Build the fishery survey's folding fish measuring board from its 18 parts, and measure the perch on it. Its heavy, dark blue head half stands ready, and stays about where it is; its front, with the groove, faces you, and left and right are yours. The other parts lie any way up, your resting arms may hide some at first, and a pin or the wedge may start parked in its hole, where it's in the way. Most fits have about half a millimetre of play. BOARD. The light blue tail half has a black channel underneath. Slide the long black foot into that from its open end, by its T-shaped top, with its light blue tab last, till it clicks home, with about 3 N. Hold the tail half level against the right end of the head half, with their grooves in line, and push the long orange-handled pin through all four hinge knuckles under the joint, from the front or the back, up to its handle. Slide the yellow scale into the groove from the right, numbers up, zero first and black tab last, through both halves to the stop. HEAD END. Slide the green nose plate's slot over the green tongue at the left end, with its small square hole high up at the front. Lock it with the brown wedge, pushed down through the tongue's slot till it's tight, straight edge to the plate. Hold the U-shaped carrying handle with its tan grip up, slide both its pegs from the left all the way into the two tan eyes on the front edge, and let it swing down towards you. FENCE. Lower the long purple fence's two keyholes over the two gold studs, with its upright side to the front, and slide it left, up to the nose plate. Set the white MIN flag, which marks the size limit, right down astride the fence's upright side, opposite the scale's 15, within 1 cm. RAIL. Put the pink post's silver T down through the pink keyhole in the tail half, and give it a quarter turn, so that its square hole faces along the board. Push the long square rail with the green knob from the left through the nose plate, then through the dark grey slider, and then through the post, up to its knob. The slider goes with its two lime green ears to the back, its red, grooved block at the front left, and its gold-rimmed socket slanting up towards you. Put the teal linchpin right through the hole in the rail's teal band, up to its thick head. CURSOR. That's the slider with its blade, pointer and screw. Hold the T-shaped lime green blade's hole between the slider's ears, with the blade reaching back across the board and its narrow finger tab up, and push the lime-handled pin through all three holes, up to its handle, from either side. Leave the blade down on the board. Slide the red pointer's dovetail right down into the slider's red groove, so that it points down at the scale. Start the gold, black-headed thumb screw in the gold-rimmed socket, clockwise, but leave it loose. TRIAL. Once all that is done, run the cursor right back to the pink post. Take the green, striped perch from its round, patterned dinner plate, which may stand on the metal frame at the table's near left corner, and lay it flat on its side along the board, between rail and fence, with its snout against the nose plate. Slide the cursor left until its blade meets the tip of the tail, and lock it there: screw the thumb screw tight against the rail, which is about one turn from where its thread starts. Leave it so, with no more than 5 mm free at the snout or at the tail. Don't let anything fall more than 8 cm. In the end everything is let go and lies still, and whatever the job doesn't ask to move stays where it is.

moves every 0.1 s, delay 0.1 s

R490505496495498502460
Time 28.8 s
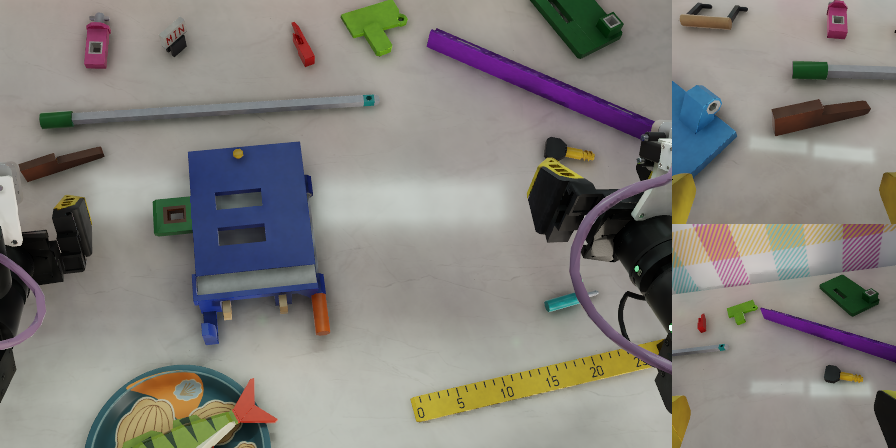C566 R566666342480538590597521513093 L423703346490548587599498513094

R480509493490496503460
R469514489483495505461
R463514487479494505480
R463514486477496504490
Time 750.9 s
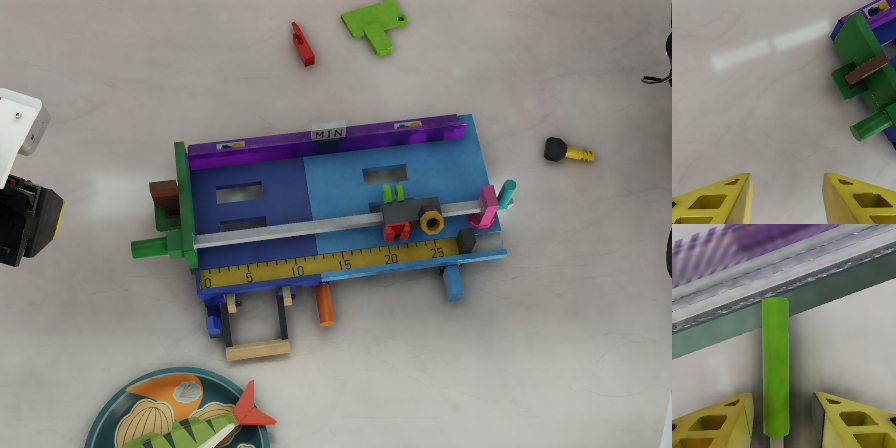C566 R622712374552585491469508405029 L436672332516586548595500468035

R504501503
R503501503
R502501503
R502501502
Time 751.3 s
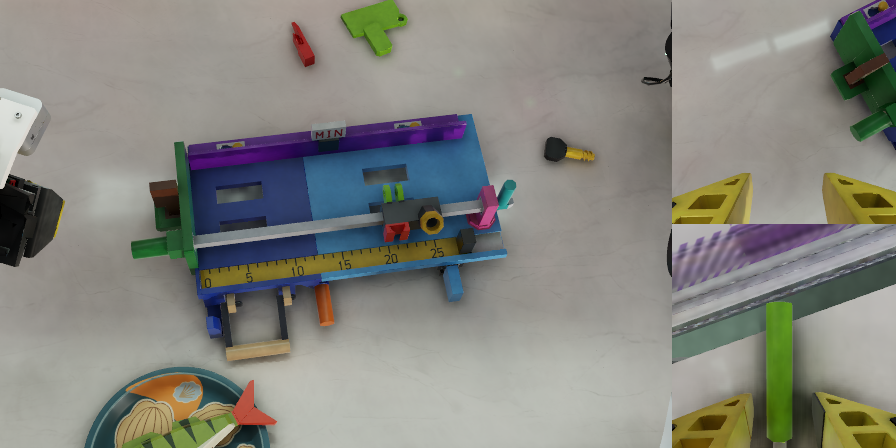C566 R623712374553584491470509405029 L436672332516586548595500468035

R501501502
R501501501
hold
hold
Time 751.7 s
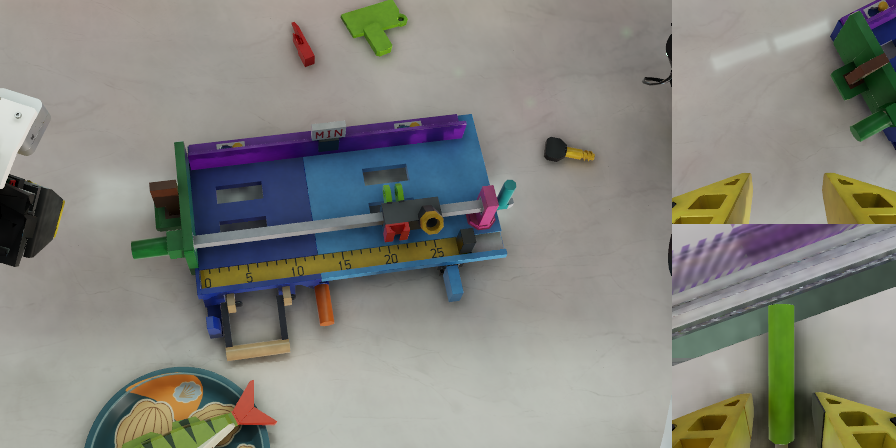C566 R623712374553584492470509405029 L436672332516586548595500468035

hold
hold
R498501501
R498501501
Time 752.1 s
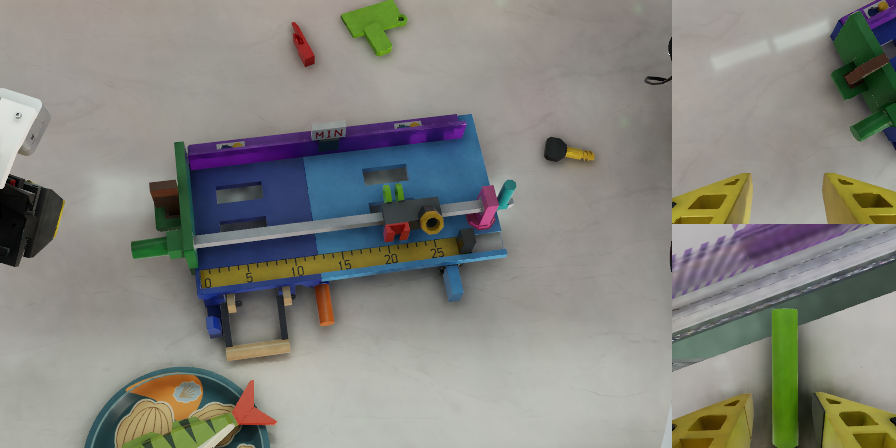C566 R624712374553584492470510405029 L436672332516586548595500468035

R498501501
R498500500500500501471
R498500500500500501471
R498499500499500500489
R498499500499500500490
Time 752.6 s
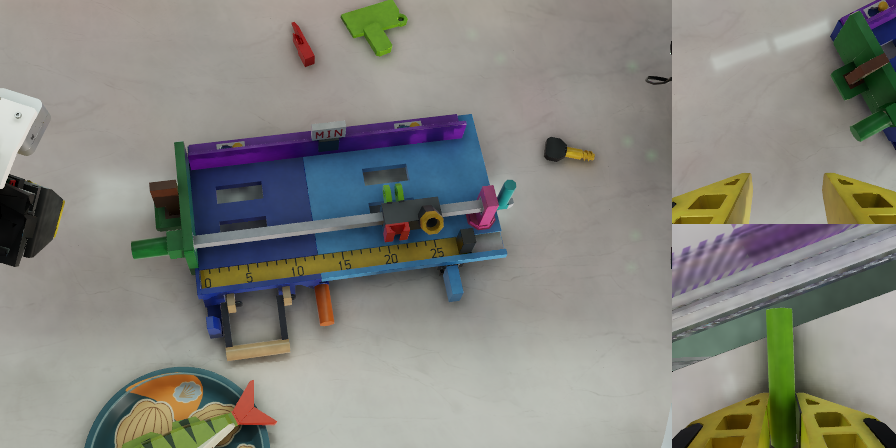C566 R624712374553585492470510405011 L436672332516586548595500468035

R498499500499500500490
hold
R500500497
R500501496497500499490
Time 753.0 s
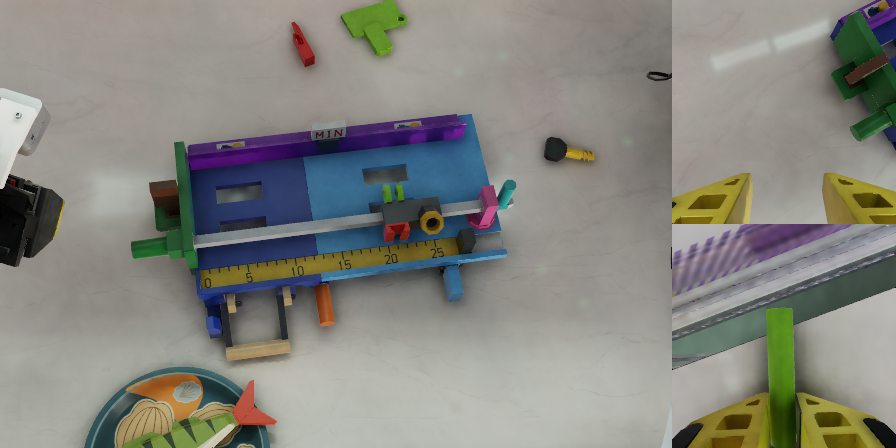C566 R624711375551586494470512405011 L436672332516586548595500468035

R500500496497500499490
R500499496
R500498498
hold
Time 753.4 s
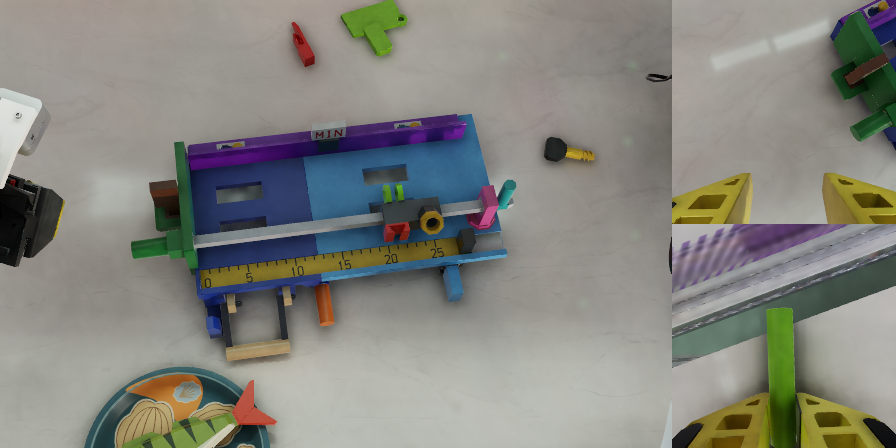C566 R623712374551586492470509405011 L436672332516586548595500468035

hold
R502499500
R502499501
hold
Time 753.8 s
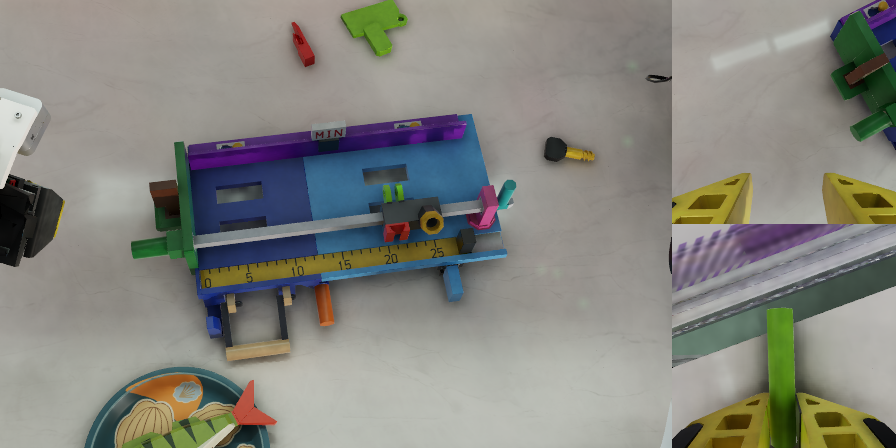C566 R623712374551585491469509405011 L436672332516586548595500468035

R501493501
R500487500
R500477499501500499490
R500471498
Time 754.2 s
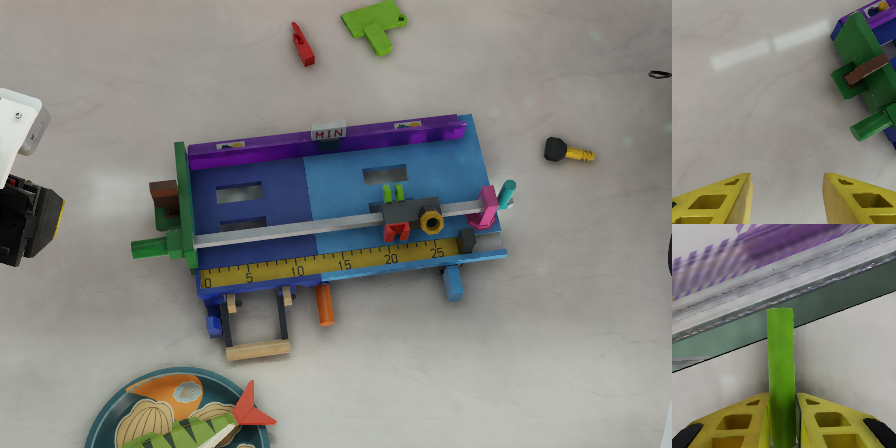C566 R624709375552585492469510405011 L436672332516586548595500468035

R499478496
R499485497
R499497494
R499498495
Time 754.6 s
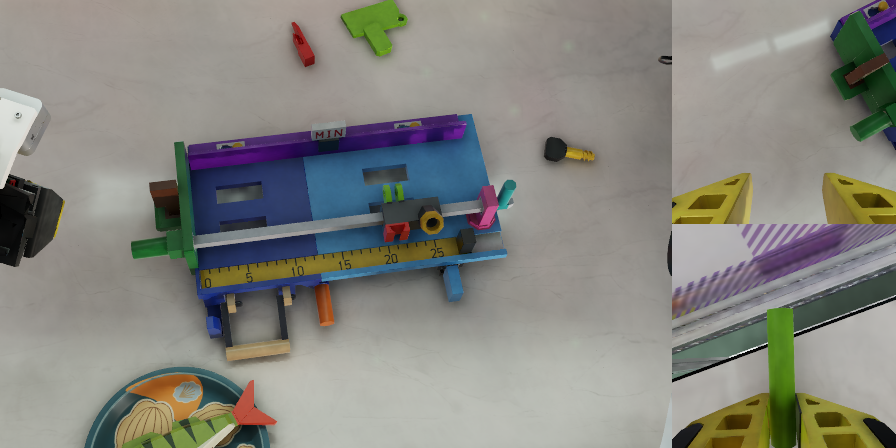C566 R624703375553584493469512406011 L436672332516586548595500468035

R499498498
hold
hold
hold
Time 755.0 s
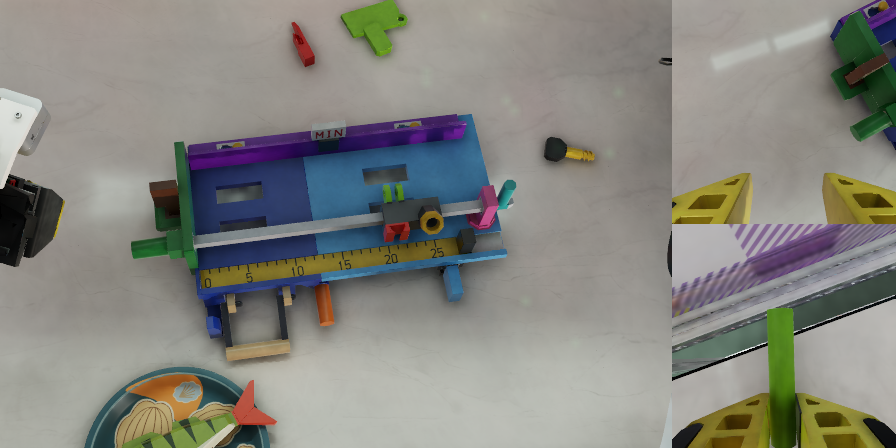C566 R624703374553585492469510405011 L436672332516586548595500468035

hold
hold
R499497502499492502490 L511498501499507498490
R498495503496485504490 L522496502498513496490
R497492505496478505490 L532493503497520494495
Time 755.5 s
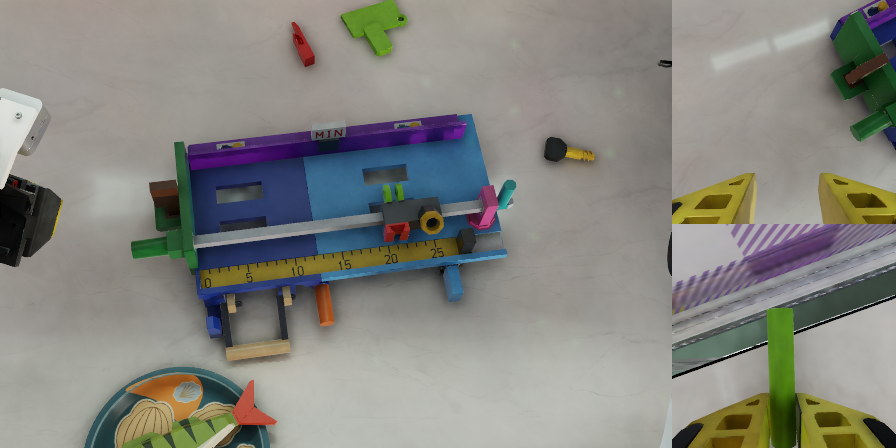C566 R624705373552585490471506404011 L436671332517586548595500467029

R496479513501473505490 L538491504497524492500
R494472517504471506490 L542492501496527490500
R494468521506470506490 L544492498496527489500
R494471523506470505490 L544492497496528489500
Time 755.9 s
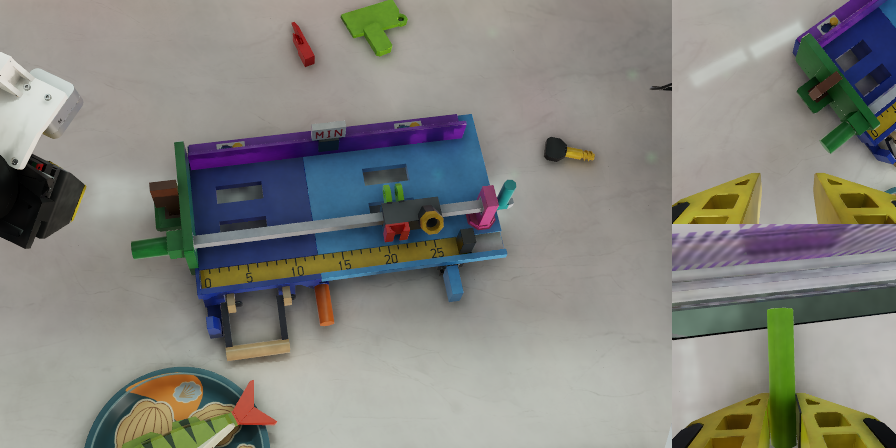C566 R622706370550586492493494400011 L444668335530585543587494451026

R493476519504470505490 L545492496496528488500
R491478518504469505490 L545491496496528487500
R489477518504469505490 L545491495496528487500
R487474519505469505490 L546491495497528486500
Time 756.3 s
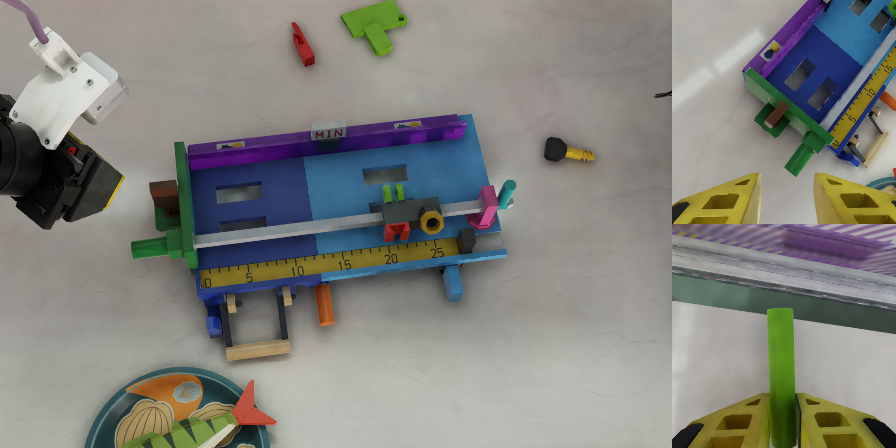C566 R621704371547588500520489403011 L455666338547582533572486432026

R485472520506468504490 L546490494497527485500
R483472518506468504490 L546490493498527484500
R482472517506468503490 L546489493498527484500
R482471518507468503490 L545489492498526483500
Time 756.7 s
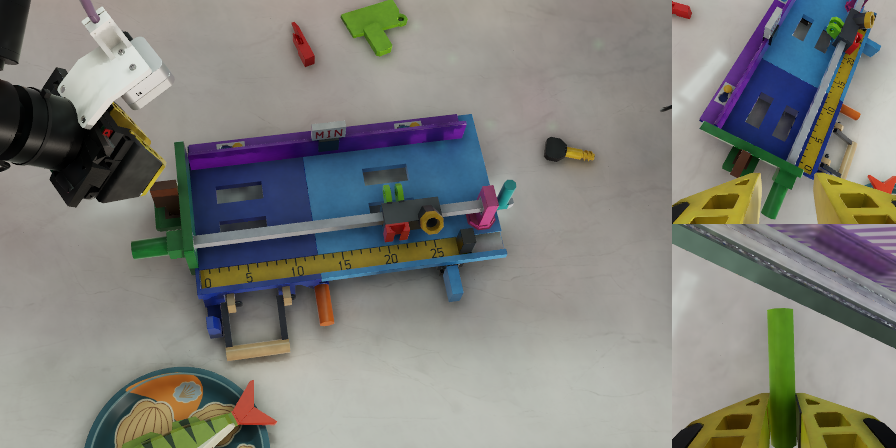C566 R618701371542590507545486412011 L467663340562575522553480418026

R480472518507468503490 L543489492498525483500
R478471518508467502490 L538490491497521484500
R476471518508467502490 L534491490497519486500
R473470517509466502490 L524494489496514489500
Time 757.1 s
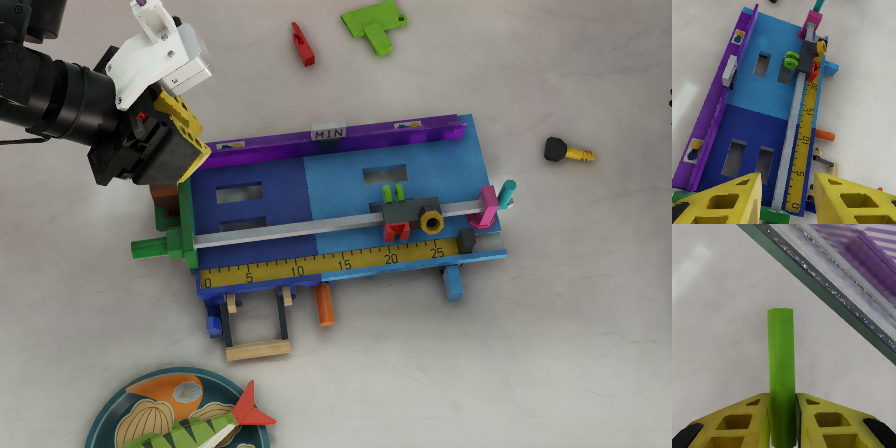C566 R615698371537592514567484427011 L477660341574566510533477409026

R471470518509466502490 L516496489496510492500
R469470517509466501490 L511499490495507494500
R468469518510466501490 L509499491495505495500
R467469517510466501490 L508500492495504496500
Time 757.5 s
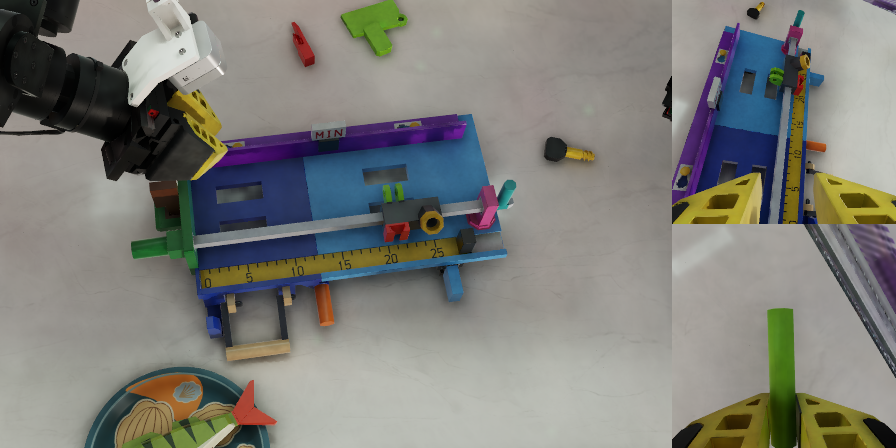C566 R610695370531593521584483448011 L480659341578563506526477406026

R466469516511466501490 L508501492495504496500
R465468515511466500490 L507501493496504497500
R464468514511466500490 L505501495497503498500
R462468514512465500490 L503500497
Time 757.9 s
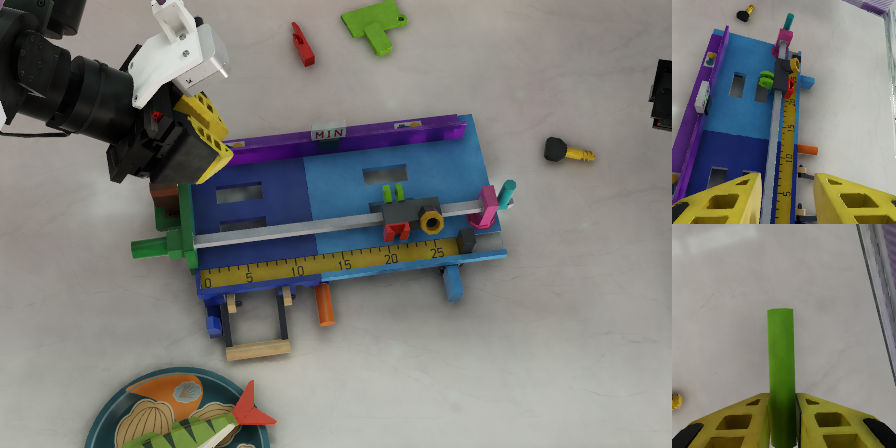C566 R603692369524593527595483474011 L482659340580560501522473406026

R461468513512465500490 L501499498
R460468512513466500490
R459467512513466500490
R457466511514466500490
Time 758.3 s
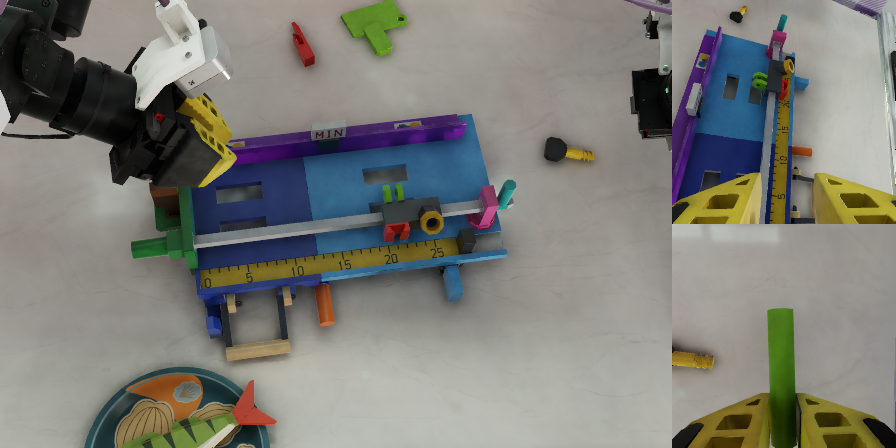C566 R595689368518593533598481501011 L483659339580560500521471406026

R456466511514466500490
R455466509514466500490
R454466509515466500490
R453466507515466500490
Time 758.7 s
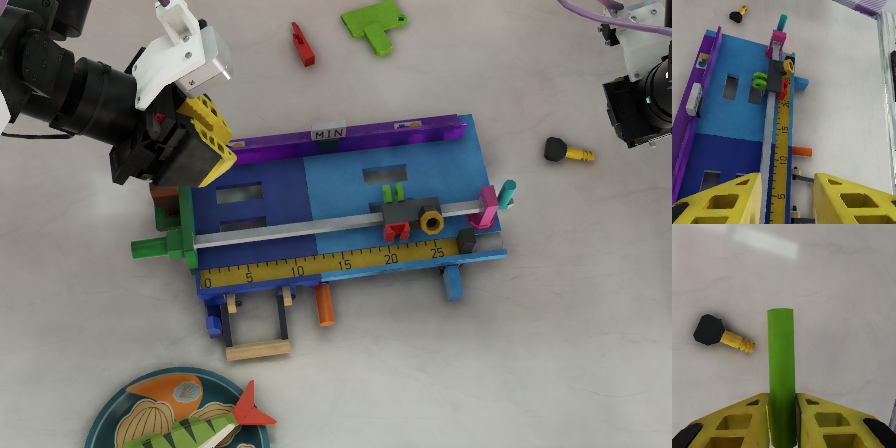C566 R585685367510592538594479528011 L483659339580560500521471406026

R452466506515466500490
R450466505516466500490
R449466504516466501490
R448466503516467501490
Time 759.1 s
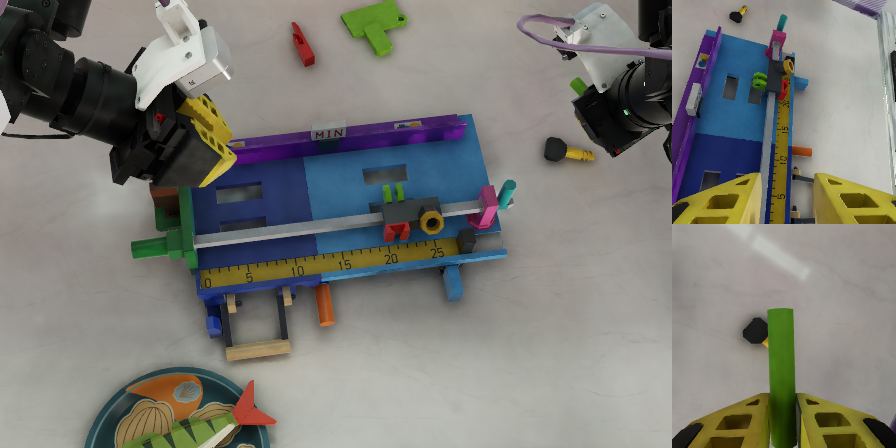C566 R574681365502591542581475552011 L483659339580560500521471406026

R447465503516467501490
R445465501517467501490
R444465499517467501490
R443465498517467501490
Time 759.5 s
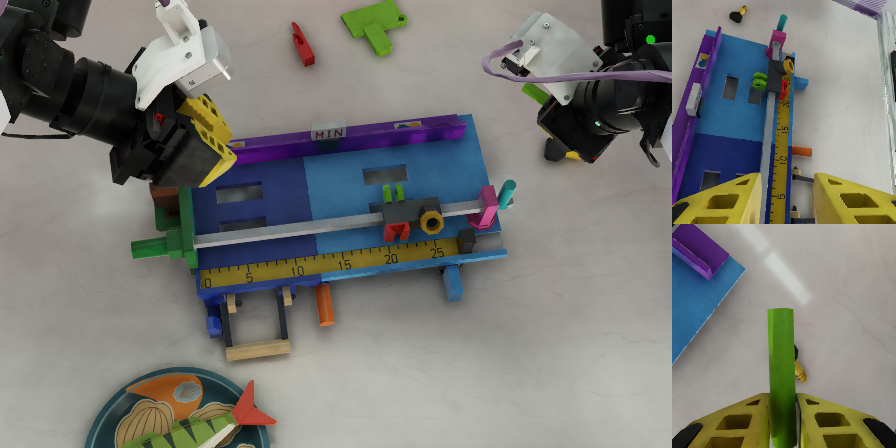C566 R562677362493589545563469571011 L483659339580560500521471406026

R442464497518467501490
R455469501516475503490
R455469499516476503490
R453469498516475503490
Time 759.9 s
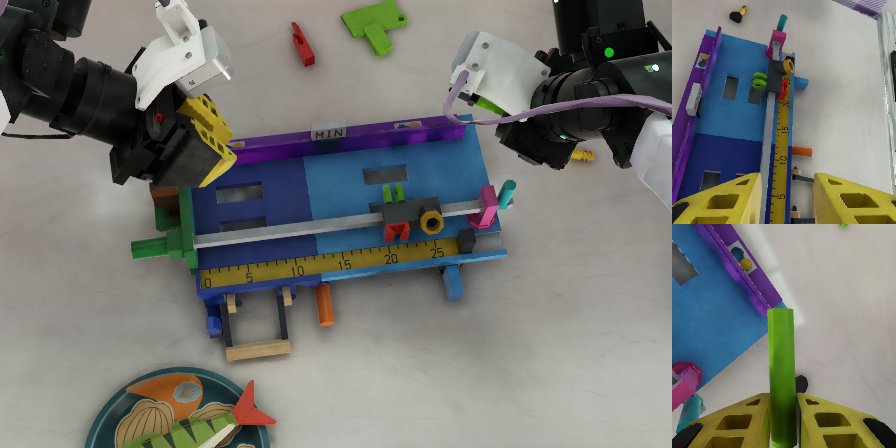C566 R549673359485587547543463582011 L483659339580560500521471406026

R458470499515478504490
R453468497516476504490
R451467496517476504490
R455468497516478505490
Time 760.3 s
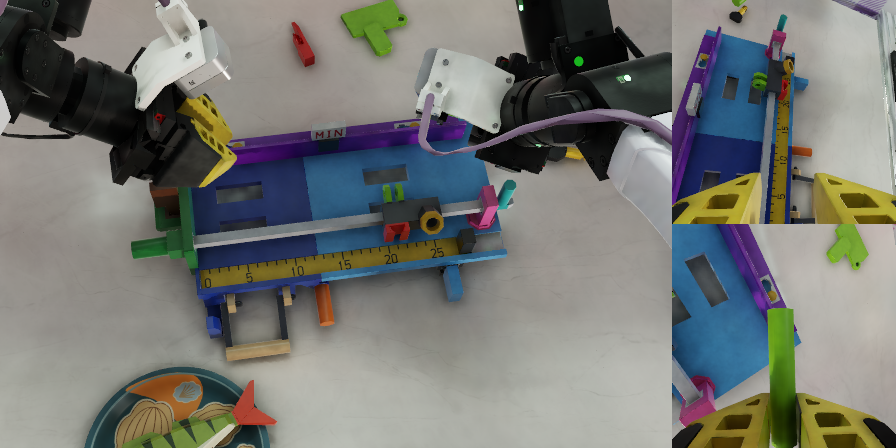C566 R540671357480586547527458587011 L483659339580560500521471406026

R451467494517477505490
R450467493517476505490
R455468494516478506490
R451468493516477506490
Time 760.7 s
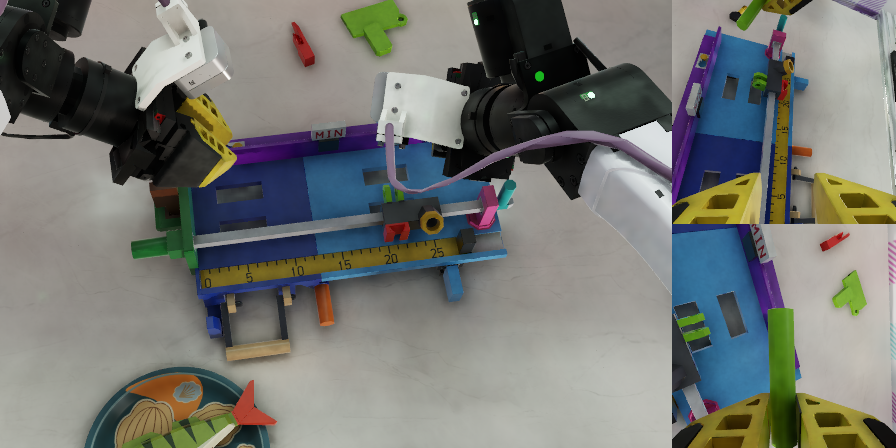C566 R529669354474584548509453588011 L483659339580560500521471406026

R450468492517477506490
R452468492516479506490
R449468490517478506490
R452469491517479506490
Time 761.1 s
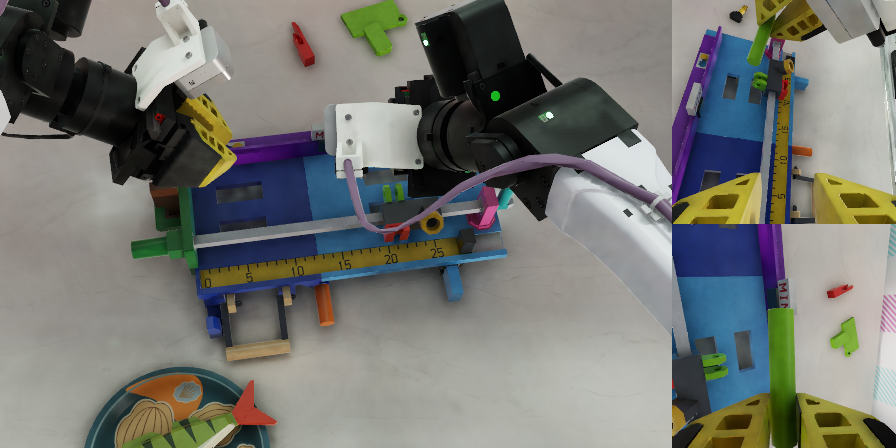C566 R518668349468582547492448585011 L483659339580560500521472406026

R456469493517480507490
R460472493516482507490
R466475494515484507490
R469477494514486507490
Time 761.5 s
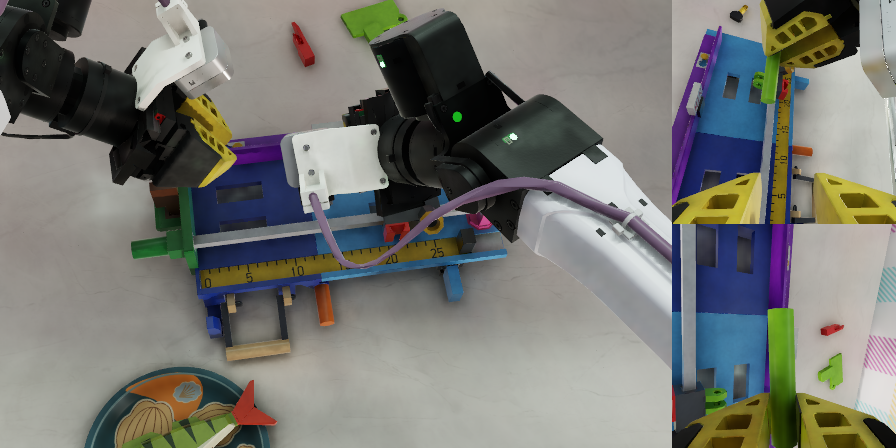C566 R509667346462580547479443580011 L483659339580560500521472406026

R472477495513487507490
R477475497513489508490
R480477498512491508490
R482479497512491508490
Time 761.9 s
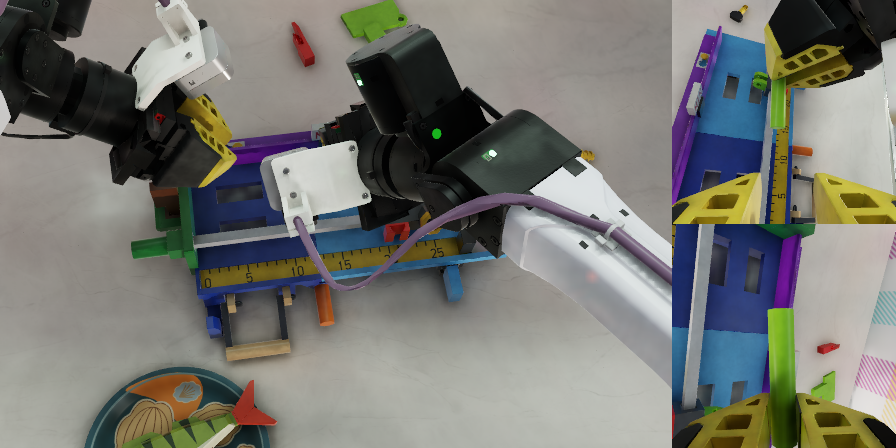C566 R504668343459579546472441576011 L483659339580560500521472406026

R482479496512491509490
R482478496512491509490
R482476497512491510490
R482473500512492510490
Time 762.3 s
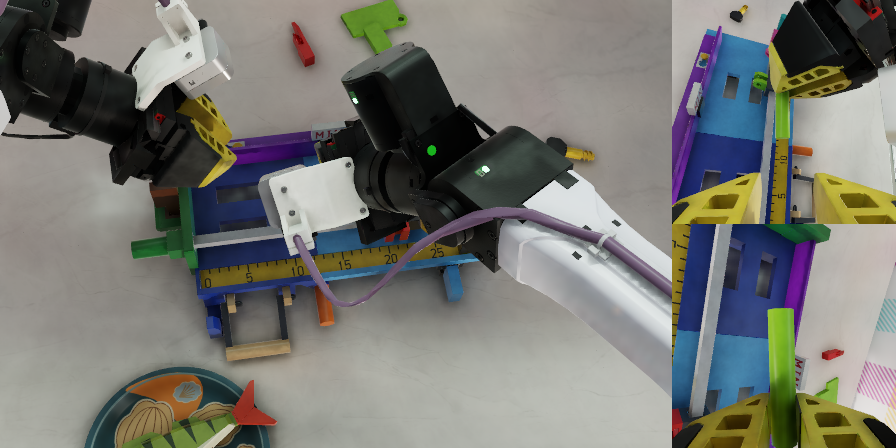C566 R504671341458579545468441574011 L483659339580560500521472406026

R483472501511493510490
R483471501510494510490
R484471501510494510490
R484471500510494510490
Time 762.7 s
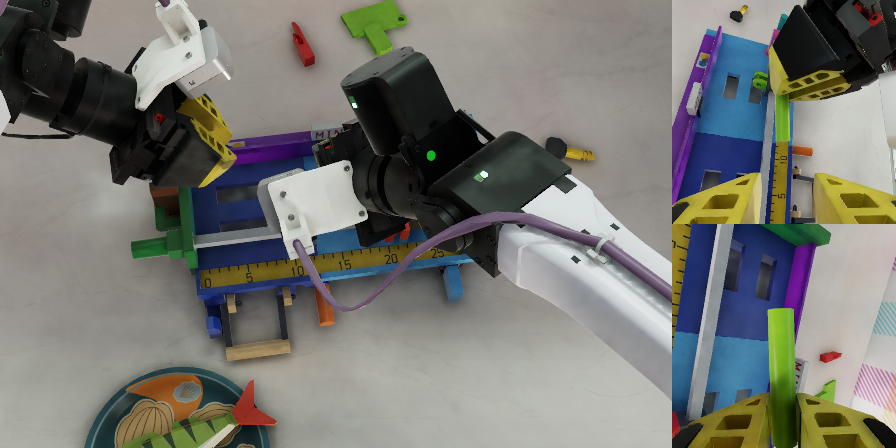C566 R503671341458578546468440573011 L483659339580560500521472406026

R484471501510494510490
R485474501509495509490
R487481502506496508490
R491491502503497505490
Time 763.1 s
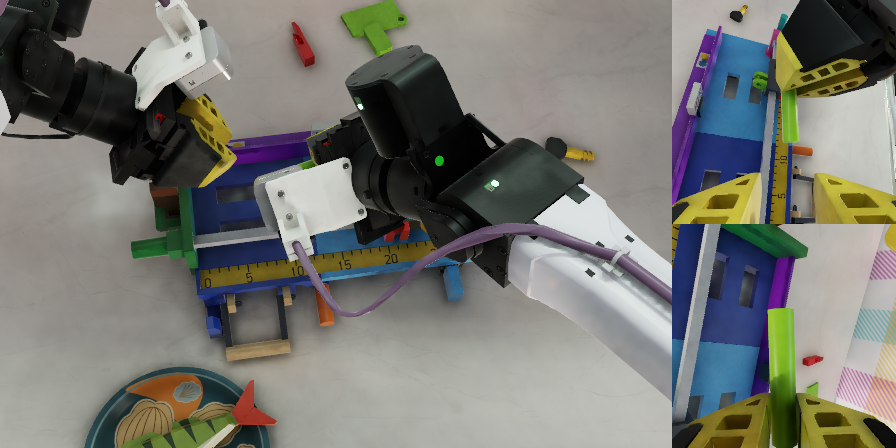C566 R501665341453573549469434568011 L483659339580560500521472406026

R494497501501498503490
R497500501
hold
hold
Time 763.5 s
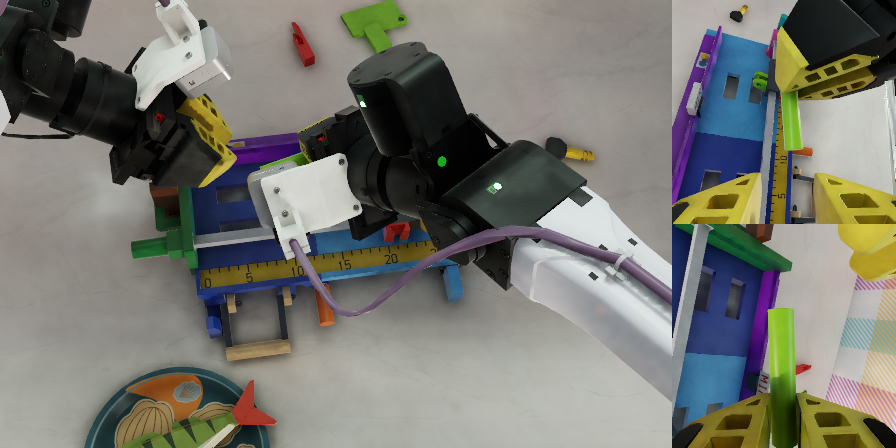C566 R499663341449570550470431566011 L483659339580560500521472406026

R501502500
R501502500
R501502500
R501502500
R501502500
R501502500
R501502500
R501502500 L505502499498499501500
R501502500 L510505499496498501500
R501502500 L514507498495497502500
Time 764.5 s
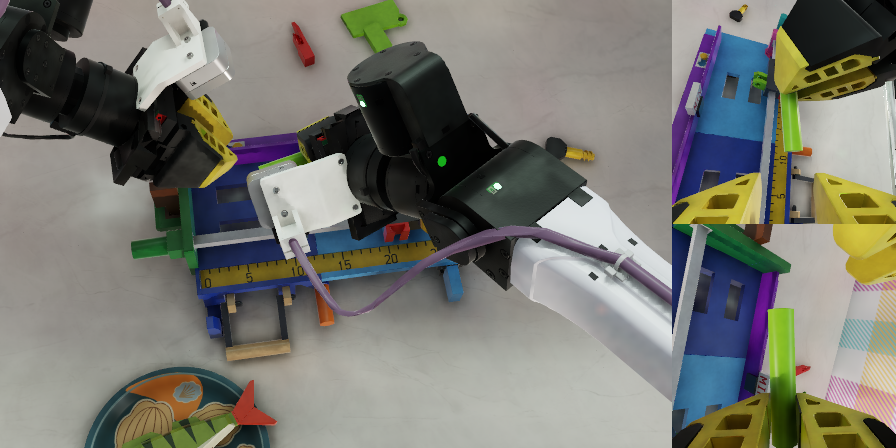C566 R499663341448570549470431566011 L483659339580560499521471407026

R501502500 L515508500495496502500
R501502500 L514511503496496501500
R501502500 L513512506498496501500
R501502500 L508511507499497500500
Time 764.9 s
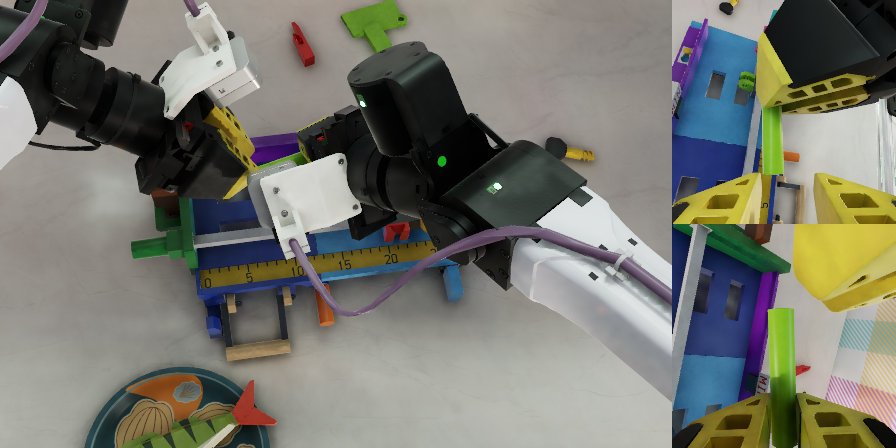C566 R499663341448570549470431566011 L488660336579562497523466409026

R501502500 L508510508
R501502500 L508510508
R501502500 L509511507
R501502500 L508510507
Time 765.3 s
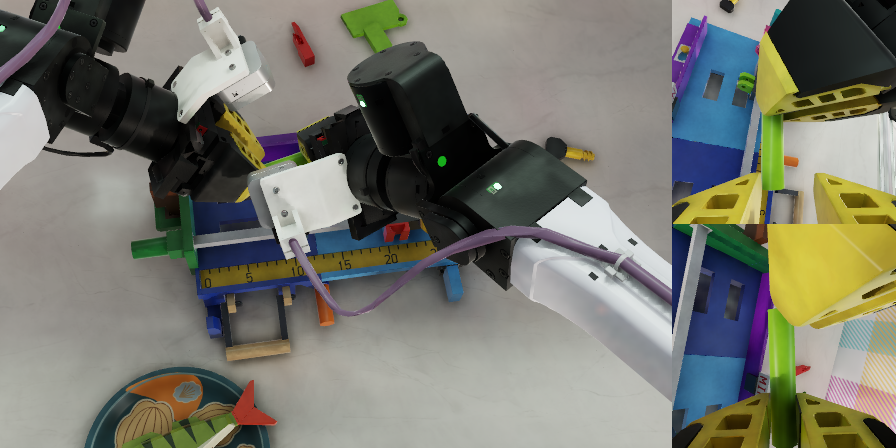C566 R499663341448570549470431566011 L490662336579562497525464410026

R501502500 L507511507
L508511507
L509512507
L508511506
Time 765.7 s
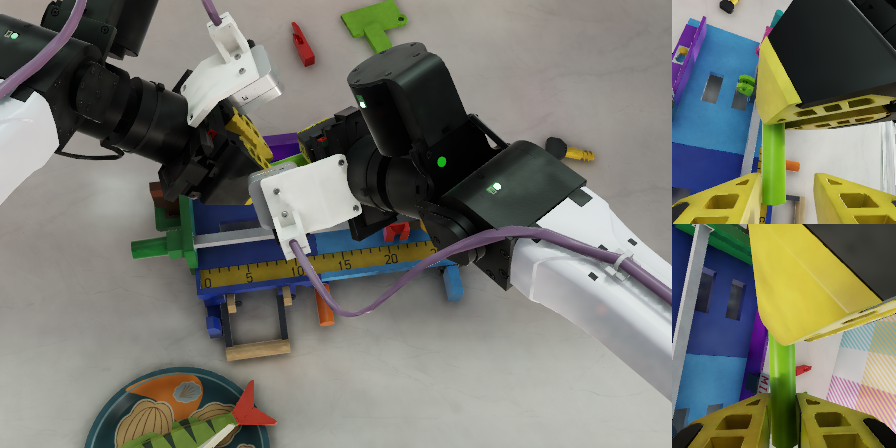C566 R499663341449570549469431566011 L492663337579562498525465410026

L506510506
L504509506
L504509505
L503509505
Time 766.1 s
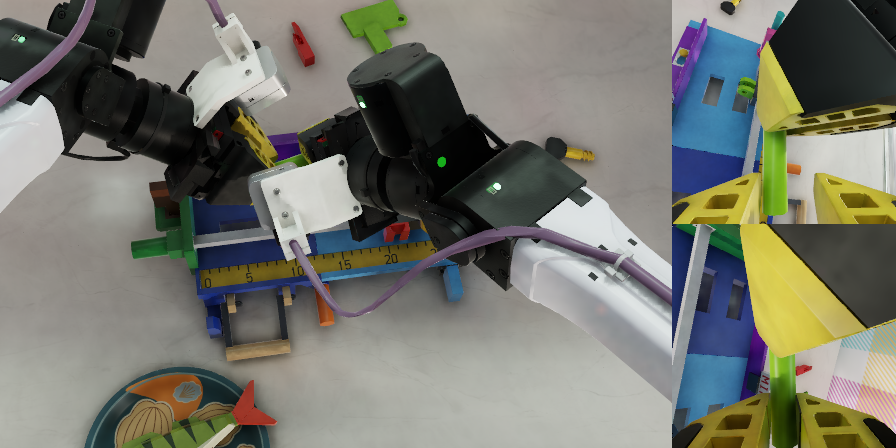C566 R499663341449570549469431566011 L493664337579562498525465410026

L503509505
L503508505
L502506505
L501507504
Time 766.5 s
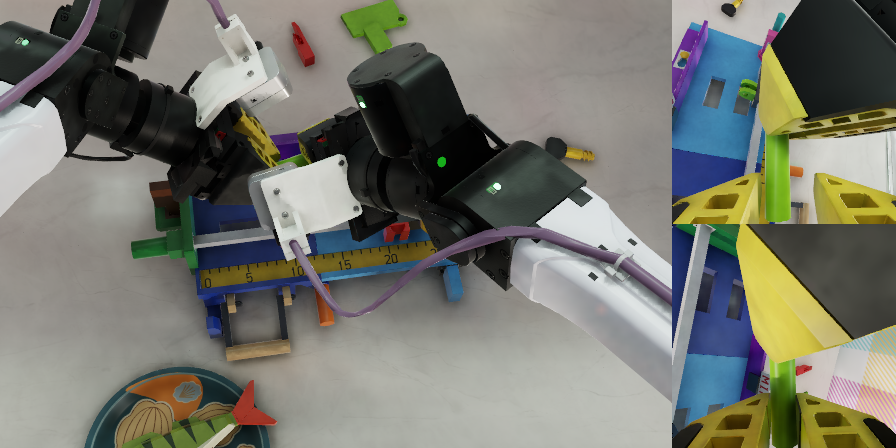C566 R499663341449570549469431566011 L493664337579561499525466409026

L500506502
L500503501
hold
hold
